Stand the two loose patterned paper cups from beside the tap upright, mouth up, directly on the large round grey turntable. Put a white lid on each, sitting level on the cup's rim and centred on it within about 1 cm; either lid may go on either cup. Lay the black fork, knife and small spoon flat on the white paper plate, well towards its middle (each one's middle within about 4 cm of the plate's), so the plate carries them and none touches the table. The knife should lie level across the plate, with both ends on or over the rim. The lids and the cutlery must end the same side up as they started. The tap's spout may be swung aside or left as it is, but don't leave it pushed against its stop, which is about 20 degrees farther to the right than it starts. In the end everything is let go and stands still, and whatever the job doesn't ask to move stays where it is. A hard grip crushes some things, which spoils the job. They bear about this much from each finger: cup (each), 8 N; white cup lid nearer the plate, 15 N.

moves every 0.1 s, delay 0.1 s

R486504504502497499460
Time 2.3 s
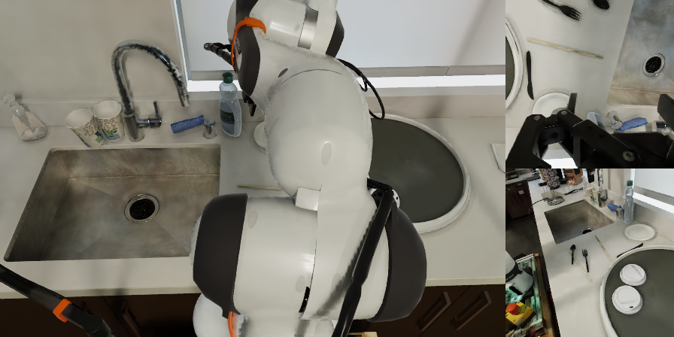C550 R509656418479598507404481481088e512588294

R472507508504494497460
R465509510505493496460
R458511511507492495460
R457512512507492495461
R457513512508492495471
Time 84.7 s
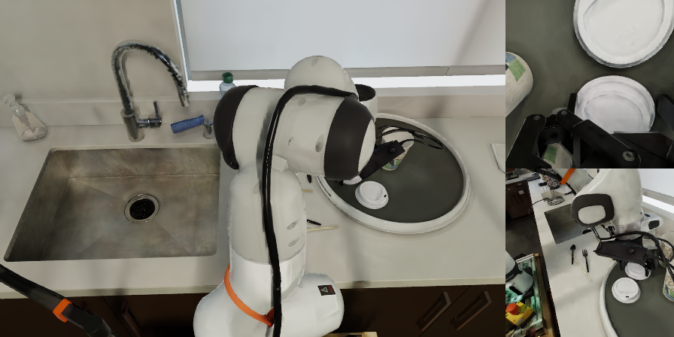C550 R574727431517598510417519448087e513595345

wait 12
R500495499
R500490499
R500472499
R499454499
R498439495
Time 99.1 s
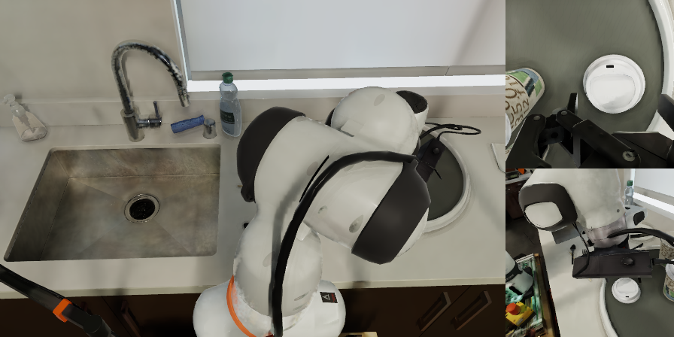C550 R586712411512598517442521421088e521589317

R502502500
R501502500
hold
hold
hold
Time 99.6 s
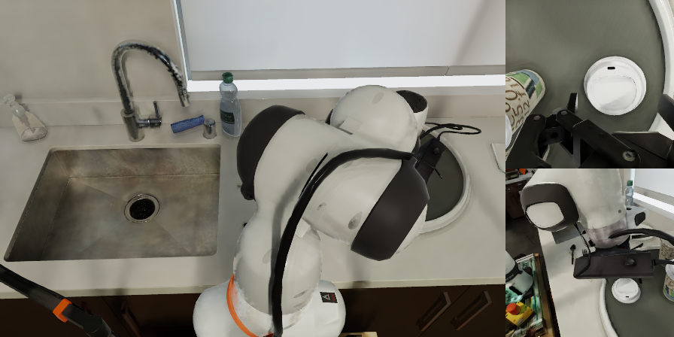C550 R587712412512598517442521421088e521589318

hold
hold
hold
R504506497
R509512495
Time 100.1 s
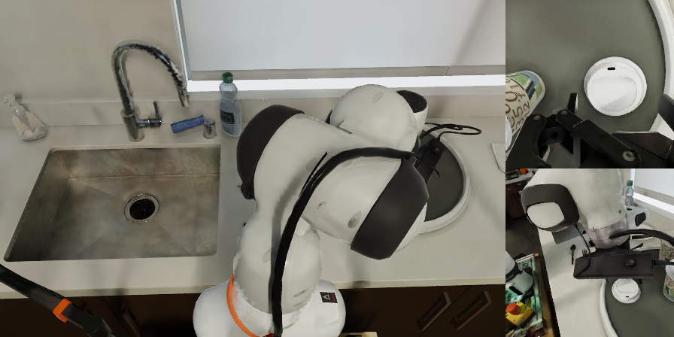C550 R587712412513598517442521421088e521589319

R512521493
R513526494
R512527494
R509522496500497499500
R505519497500497499500
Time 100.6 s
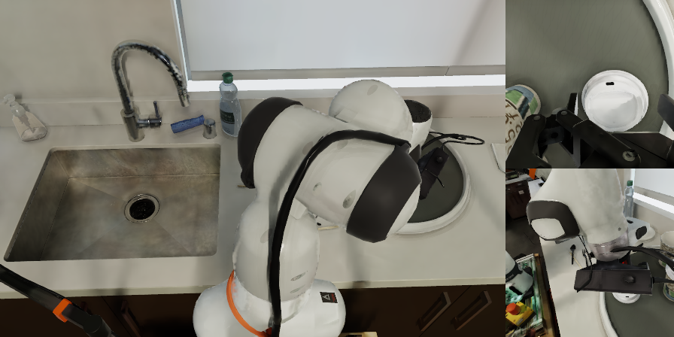C550 R590718410512598516440520423088e520590325

R503516499501497499500
R502513500501497499500
R501510500501497499500
R500509500501497499500
R500509500502497500500
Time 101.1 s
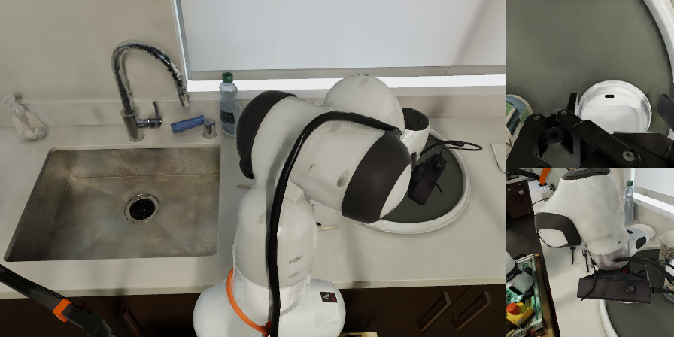C550 R591723409513598515440519422088e520591330

R499508500502497500500
R499509500
R500509500
R500507500
R500505499
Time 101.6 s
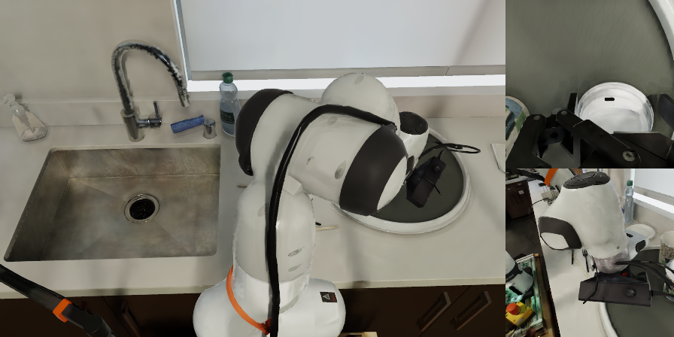C550 R591726409512598516441520422088e520592333

R501503499
hold
hold
hold
hold
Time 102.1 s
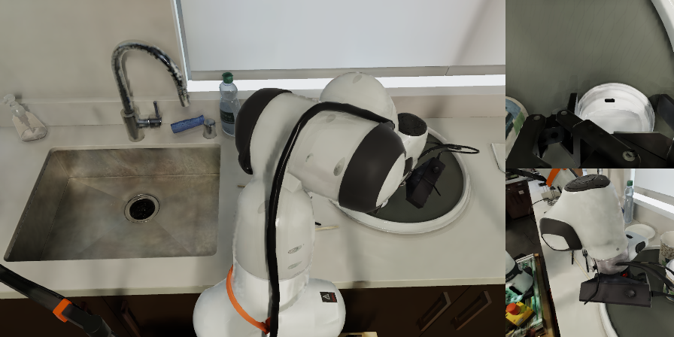C550 R591726410512598516441520422088e519592334

R500501498
R499501498
R498501498
R498501499
R498500499
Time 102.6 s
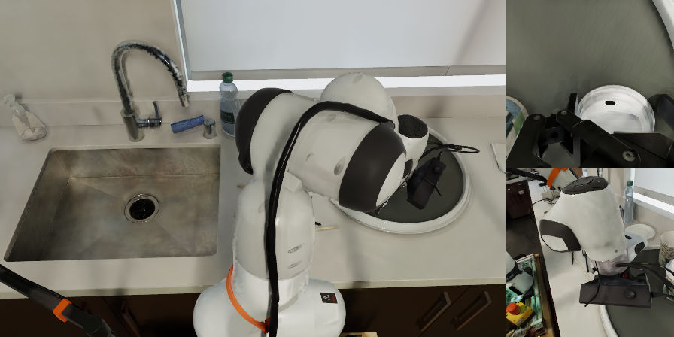C550 R591727409512598517443521421088e520592334

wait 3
R497499501
R495499503
R494499504
R493499504
R494500503
R495501502
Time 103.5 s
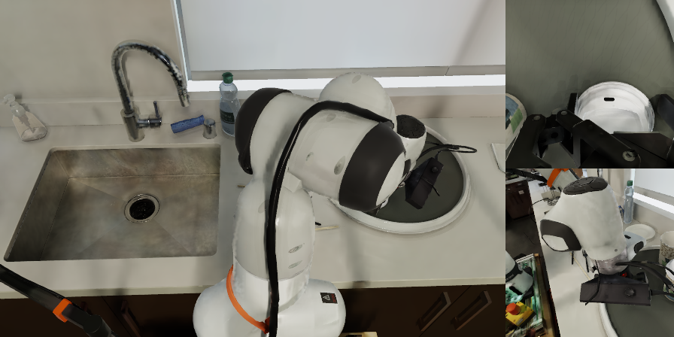C550 R590727410512598517443521420088e519592334

R496500502500502500495
R497500501500502500495
R497500502
R497500501
R497500501
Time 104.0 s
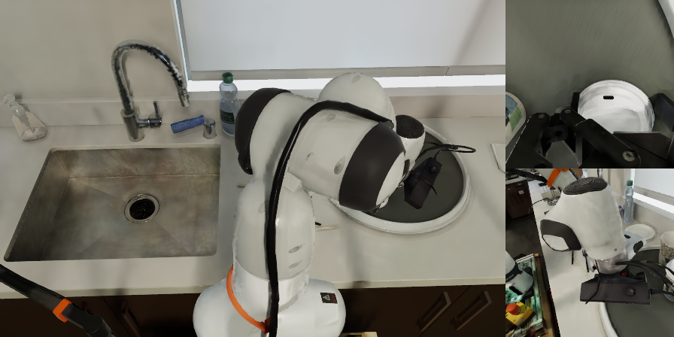C550 R590727410512598517443521420083e519592334

R497500501
hold
hold
R501500498
R502500498
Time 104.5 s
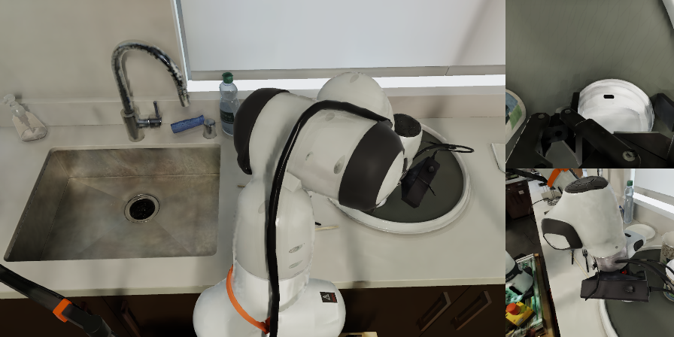C550 R589727411512598517442521421083e519592334

R501500498
R501500498
hold
hold
hold
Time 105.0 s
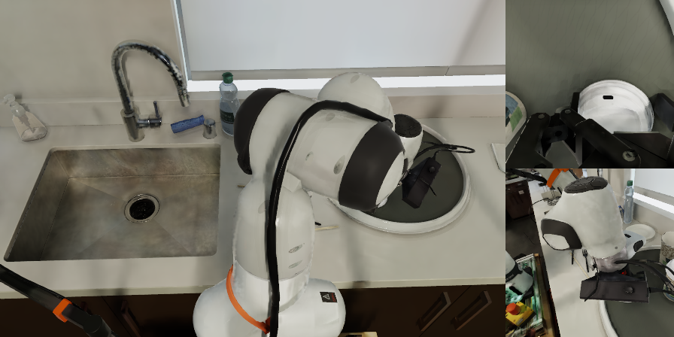C550 R589727410513598517442521421083e519592334

hold
R499500500500499500505
R499500500500499500505
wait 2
R501498501
R501498501
R501498501
R501498501
R501498501
hold
R501498501
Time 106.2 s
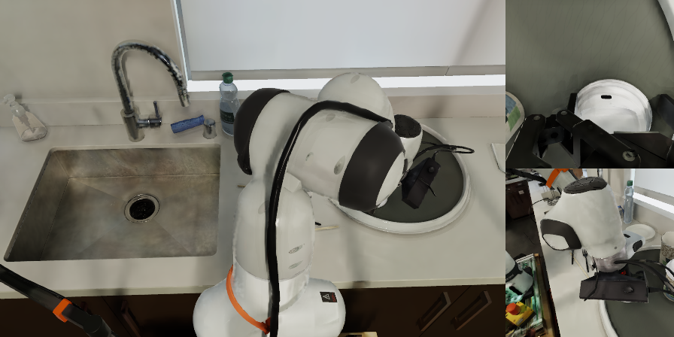C550 R589727410513598517442521421088e519592334

R501497500
R501497500
R501498500
R498499501
R496500502
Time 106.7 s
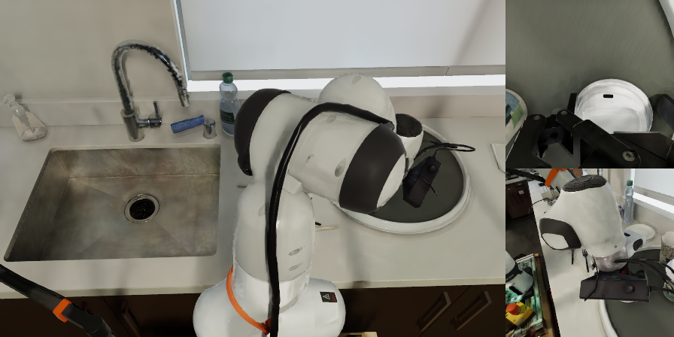C550 R589726410513598517443521421088e519592333

R496501502
R497501502
R498502501
R498502500
R498503500
R498503500
R498503500
R498503500
R498503500
R498503500
R499503501
R499502501
R500502501
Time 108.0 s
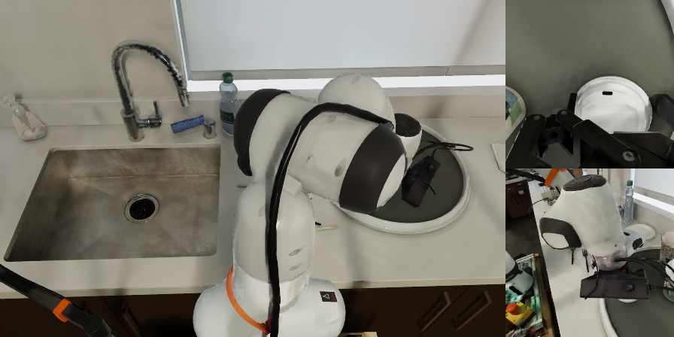C550 R588727411513598517444521420088e519592333

R500502501
R500502501
hold
hold
hold
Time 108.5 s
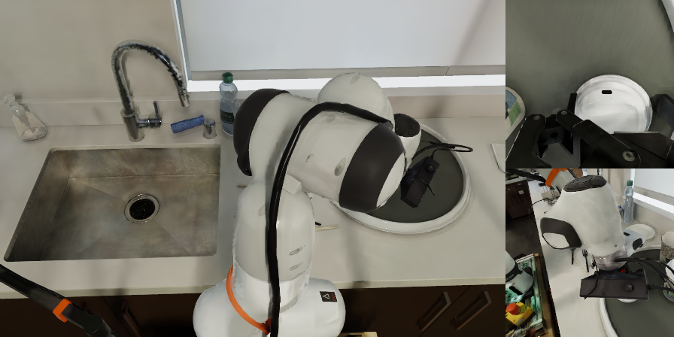C550 R588727411512598517443521421088e519592334

hold
R502499501
R502499501
R502499501
R502499501
R502499501
R502499501
R502499501
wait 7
R499500500500500501495
R499500500500500501495
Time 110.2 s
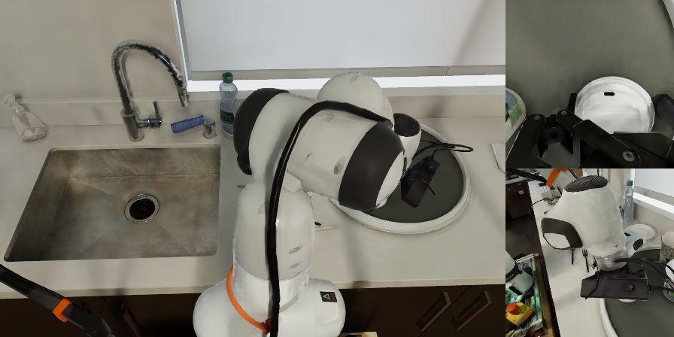C550 R588727411513598517443521421087e519592334

hold
hold
hold
hold
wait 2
R500501499500499500505
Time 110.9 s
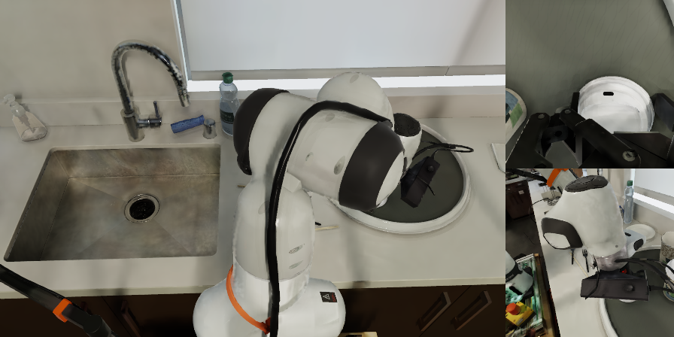C550 R588727411512598517442521421083e519592334

R500501499500499500505
hold
hold
hold
hold
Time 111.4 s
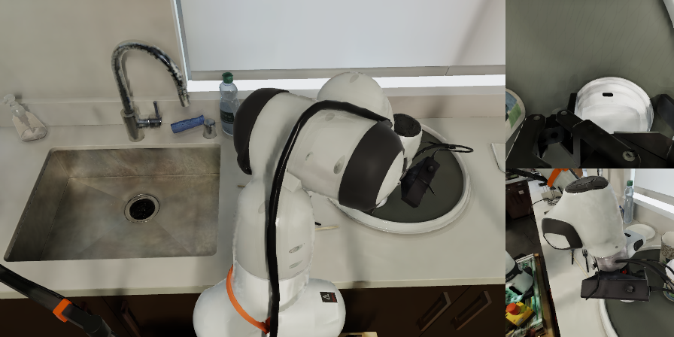C550 R588727411512598517442521421088e519592334

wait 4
R500500500500500500494
R500500500500500500494
R500500500500500500495
hold
hold
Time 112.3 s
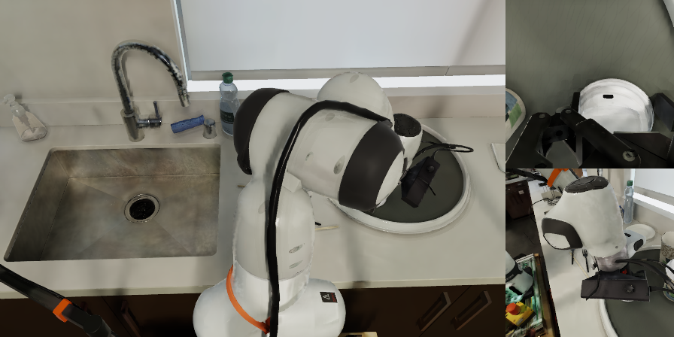C550 R588727411512598517442521421082e519592334

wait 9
R499497500
R499494500
R499487500
R499480500
R499480500
R500482499
R499487499501503501500
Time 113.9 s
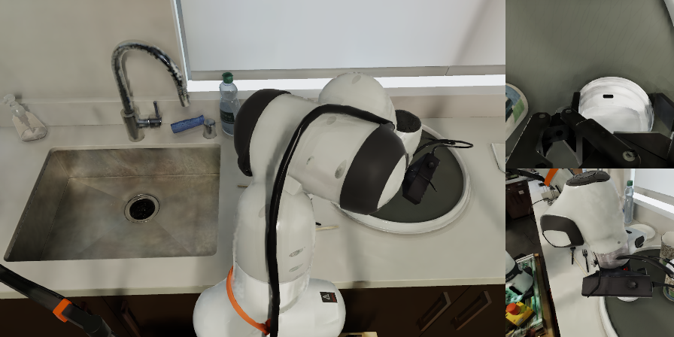C550 R588725411512598516444520419082e519591333

R499491498
R499493498
R499493498
R499493499
R498495500
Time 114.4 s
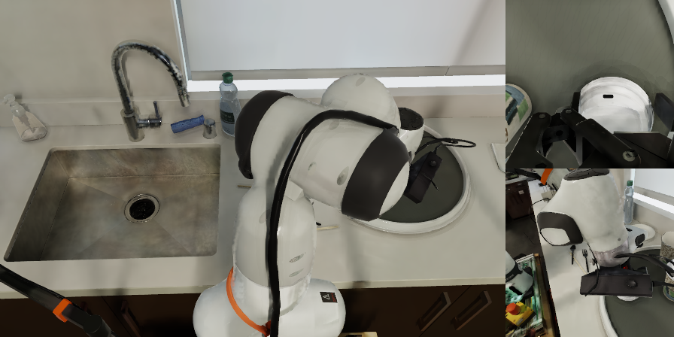C550 R589723411513598516443520420082e520591331

R497497501
R497499501
R498501500
R499502499
R500502499
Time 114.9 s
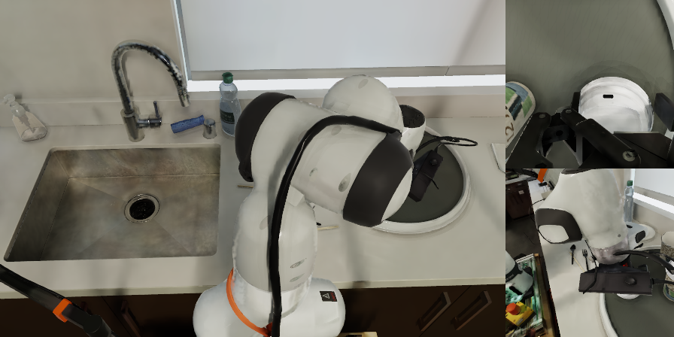C550 R588722411512598517442521421082e520590329

R500502498
R500502499
R500502499
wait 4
R500483502
R499466503
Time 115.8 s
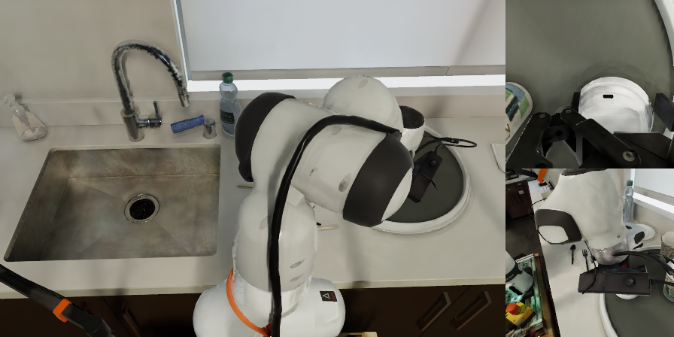C550 R588722411512598516442520421082e520590328

R489453516
R479444529
R472451537
R468461540
R469472538
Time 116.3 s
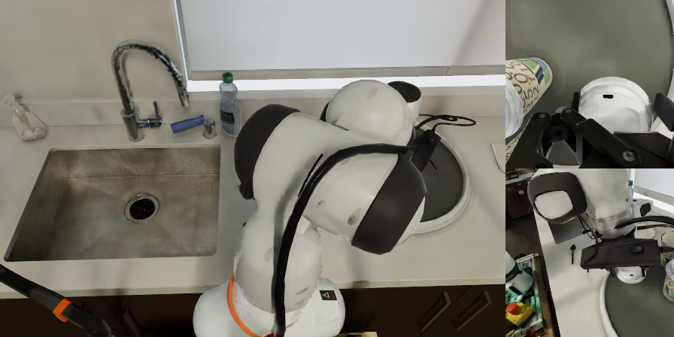C550 R583708418512598517443521421082e520589320

R471480537
R472483537
R474484538
R475485539
R476486541
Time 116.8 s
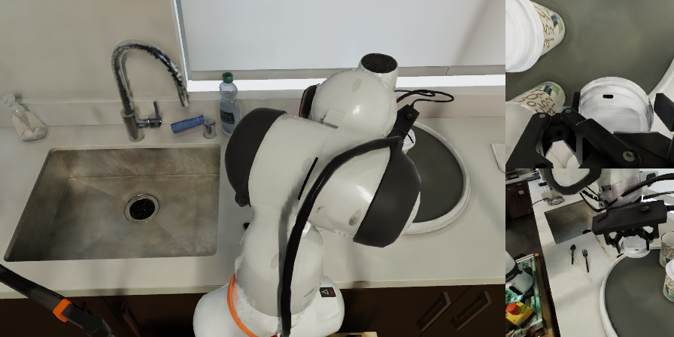C550 R571700430511598519443522421082e518588320

R478488540
R484492532
R486495529
R488496526
R488496525
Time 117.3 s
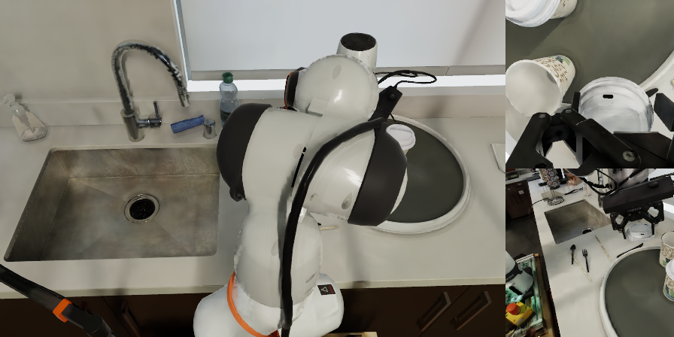C550 R563696441513597518443522421082e516589325

R488496523
R489497521
R491498519
R492499517
R492499517
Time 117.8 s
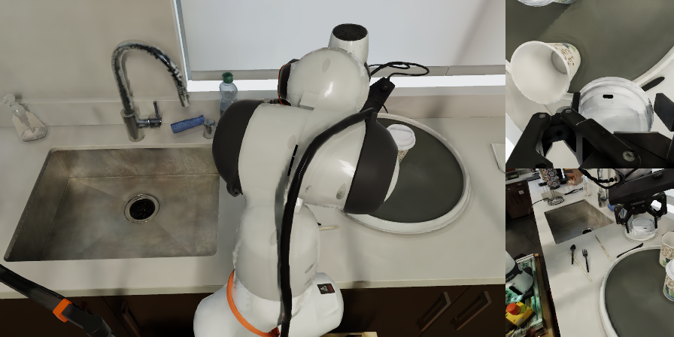C550 R560694446513597518443522421082e515590328

R492499516
R491500516
R493500514
R494501511
R496502509
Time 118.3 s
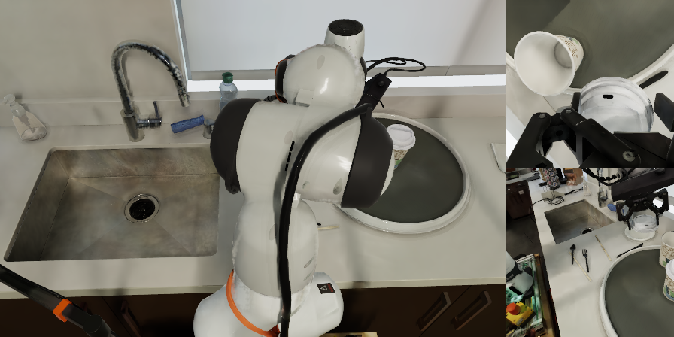C550 R558693448513597518443522421082e514590330

R496502508
R496502508
R496502508
R497502508
R499502506
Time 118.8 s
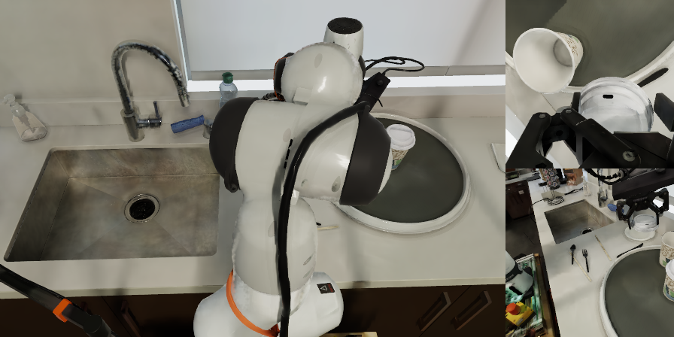C550 R557693449512598517442521421082e514590331

R501501503
R502500501
R502499499
R501498498
R500499498
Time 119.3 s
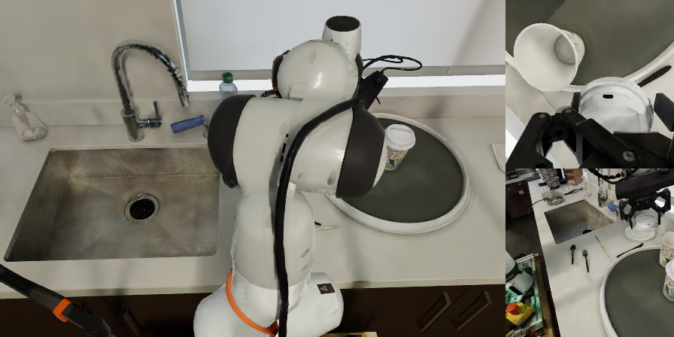C550 R557694451512598516442520421082e513591334

R499499498
R499499498
R498499498
R499499498
R499499498
R499499498
R499499498
R499499498
R499499498
R499500498
R499501498
R499501498
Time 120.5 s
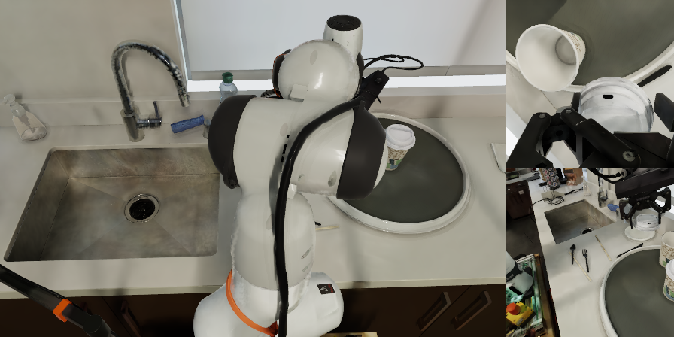C550 R557693451512598516442521421082e513591333

R499502498
hold
hold
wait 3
R514498506
R528498511
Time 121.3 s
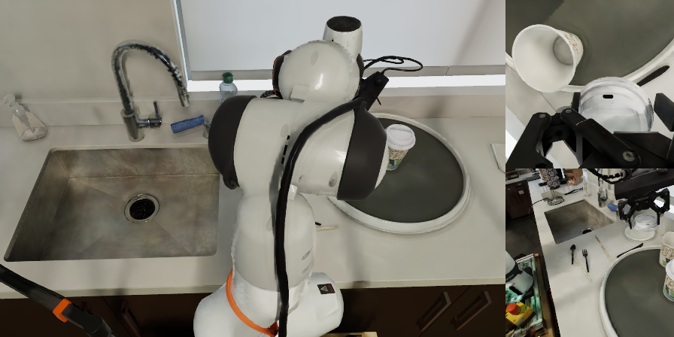C550 R557693450512598516442520421082e513591333

R541497517
R550497523
R549499525
R549505527
R549509529498500498500
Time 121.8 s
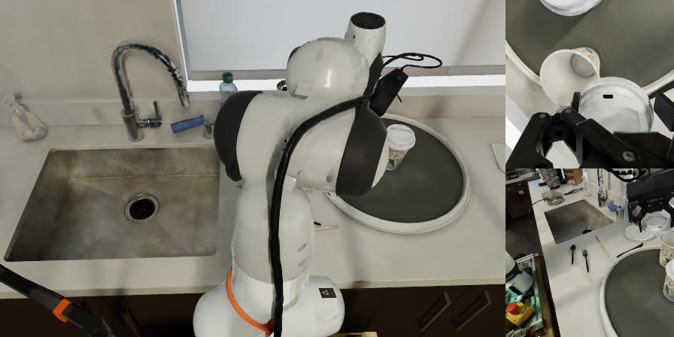C550 R569691452511598519442521422082e514592337

R540510526498500498500
R529512521497500498500
R516514517497499498500
R508513514
R505513512
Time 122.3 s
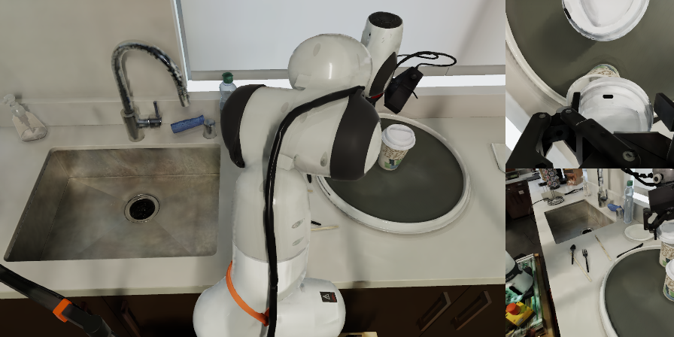C550 R580694457512598517442521421082e515596345

R505512511
R505511511
R505510512
R506510512
R506508512501500499506
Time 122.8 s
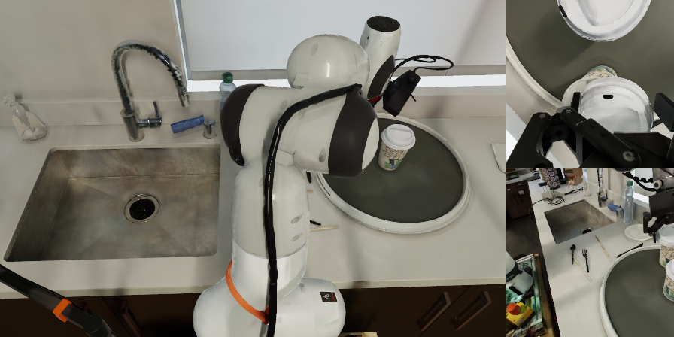C550 R579697456511598516442519421082e515597347

R506507512501500499506
R507505512501500499505
R507505512
R507504512
R507504512
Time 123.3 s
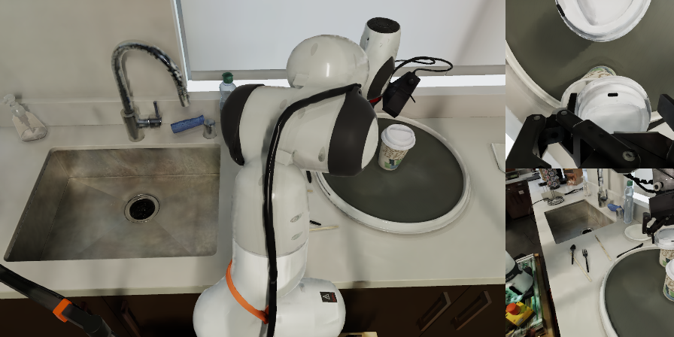C550 R579698457511598516442519421088e515597348

R506504511
R505503508
R503502505
R501500502
R500496500
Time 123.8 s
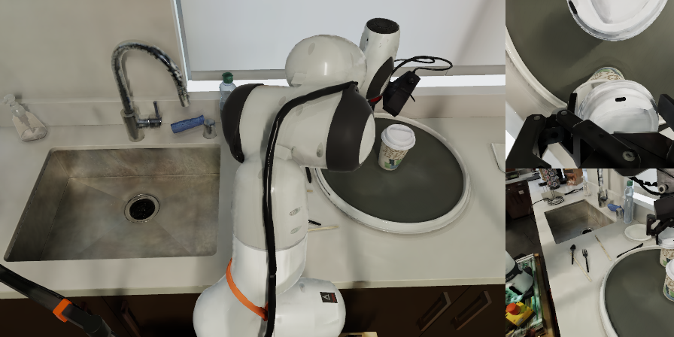C550 R581700460512598516442520421088e515599351

R499493499
R500494500
R501496500
R502498501
R502499502
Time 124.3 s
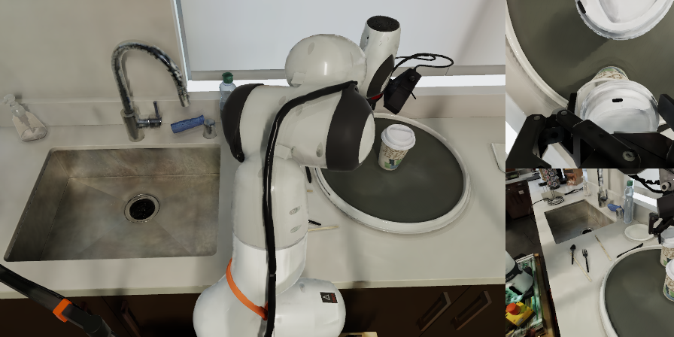C550 R582698461513598517443521421088e515599352

R502500503
R502500504
R502500503
R503500503
hold
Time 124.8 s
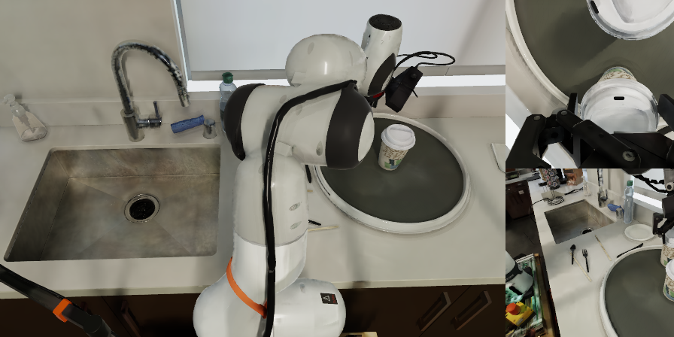C550 R584698463513597518443522421088e516601353

hold
R496492495
R493484491
R486472496495500504500
R480463499491500507500
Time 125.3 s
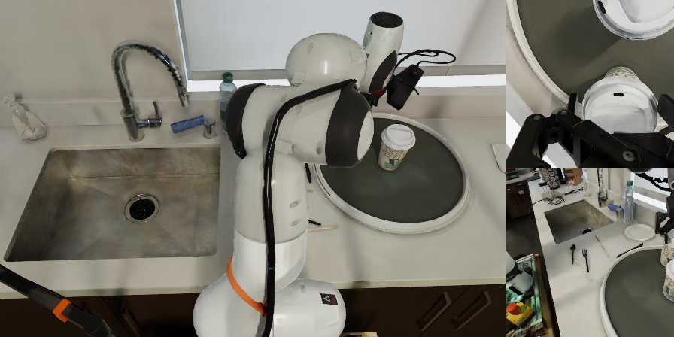C550 R584697464512598517443521421088e516602355

R479465502490501507500
R482473505491502506500
R488486505492503505500
R492496505492503504500
R495500505493504503500
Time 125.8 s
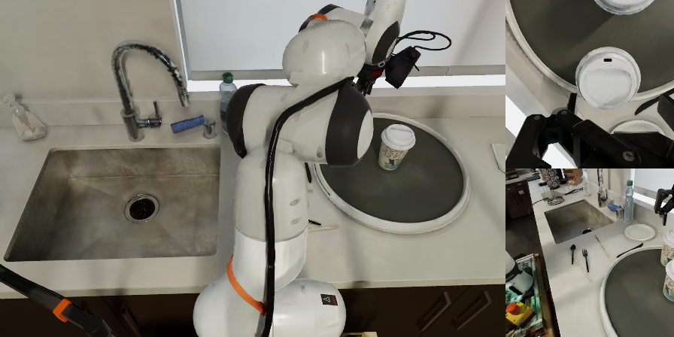C550 R577687465504600508444509418088e516603356

R495499505493504502500
R495496505494504502500
R495495503495504502500
R498494502497504501500
R500495500497504500500
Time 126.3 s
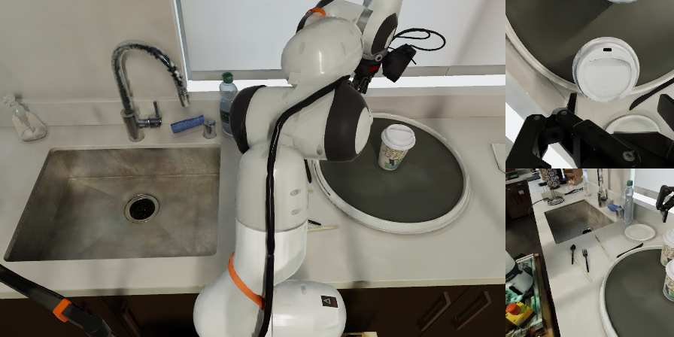C550 R574687468500600502444502417088e517607361

R501496498498504500500
R500496498498504500500
R500497497499504500500
R500497498499504500500
R500498498
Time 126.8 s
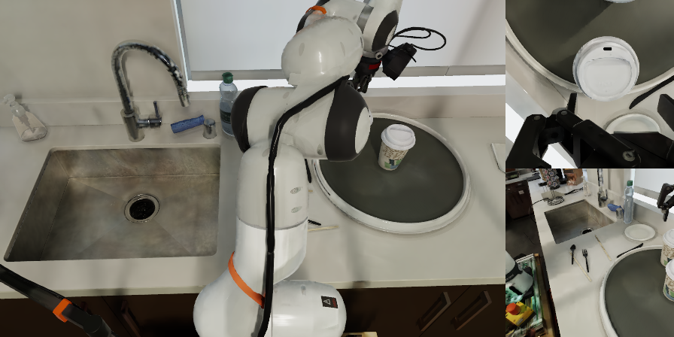C550 R574687468500600500442500418088e518608362

R500499498
hold
hold
hold
R485499498500506499466
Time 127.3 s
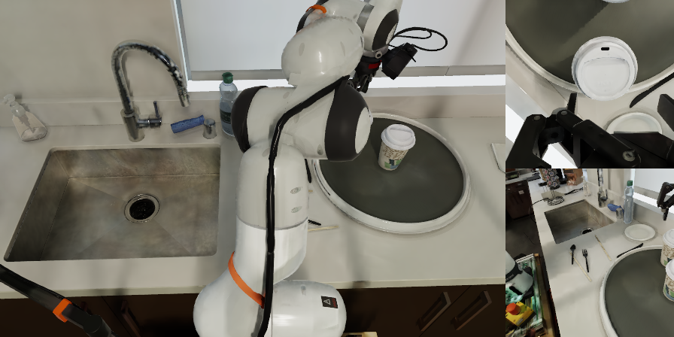C550 R574686468499600500441500420088e517608362

R470499497500512499466
R463498497500513499469
R457506491500517500478
R456514484500520500488
R469514482501516500500
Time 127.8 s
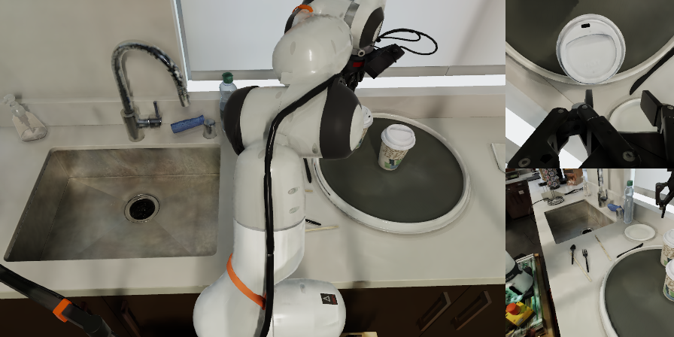C550 R564687469500600499429499430055e514607362

R474522478501517499500
R478528475502518499500
R482527476502516499500
R480532474502517499500
R479534473502519499500
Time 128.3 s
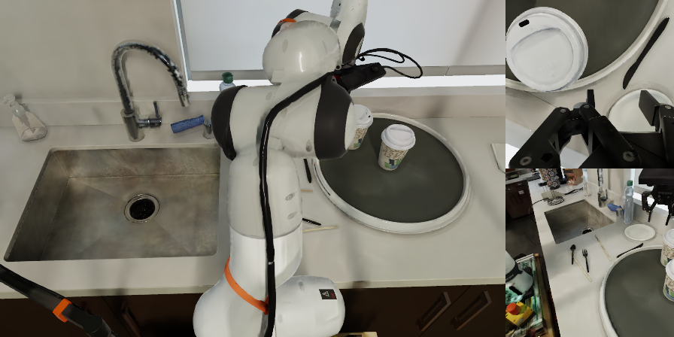C550 R555696466500600498415498448054e511604358

R481530475502517499500
R480531474502517499500
R481530474502517499500
R482528475502516499500
R486519478502511500500
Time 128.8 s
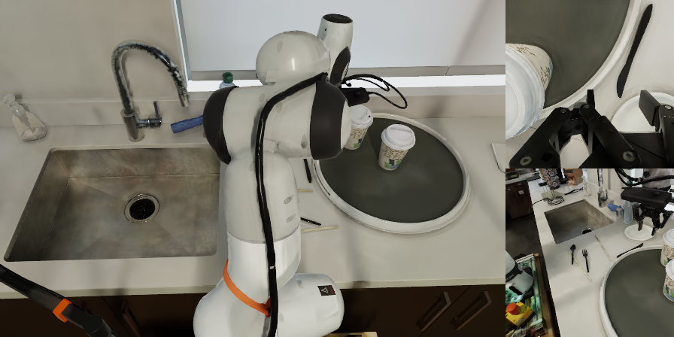C550 R549708461500600498405499469054e508602356

R488515480503510500500
R490512482503509500500
R490511483503508500500
R490511483503507500500
R490509485503506500500
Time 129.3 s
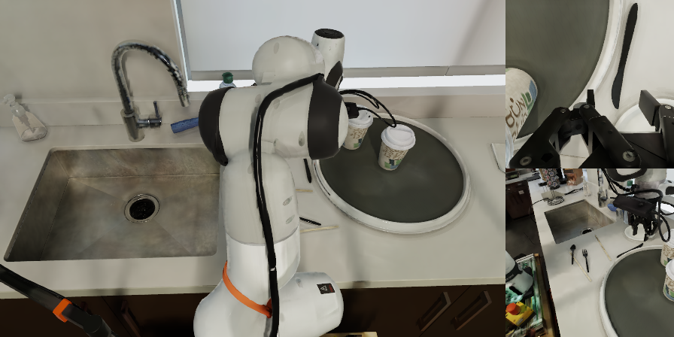C550 R545715457501600498402500481054e507602356

R491508485502506501500
R491507486502505501500
R492506486503505501500
R492507487503505501500
R493505488503503501500
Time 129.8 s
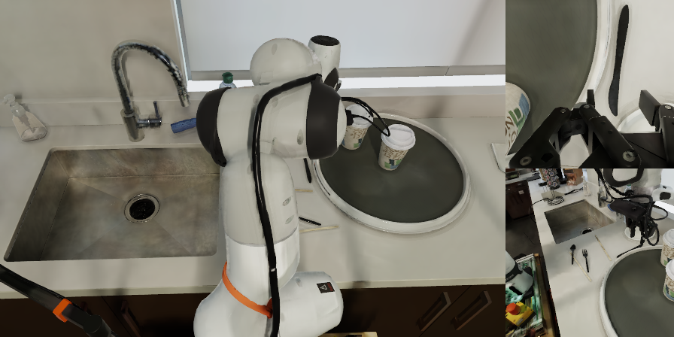C550 R544719456501600497401501487054e506601355

R494502489503502501500
R495500490503501501500
R495499491
R495498490
R495498490
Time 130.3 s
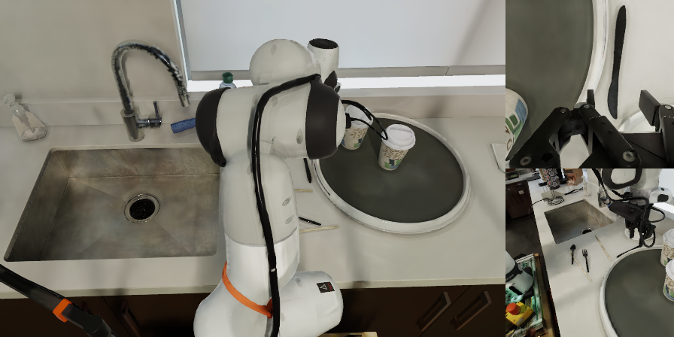C550 R543720455501600498401501489054e506601355

R495499490
R496501490
R498502493
R500503496
R501502499
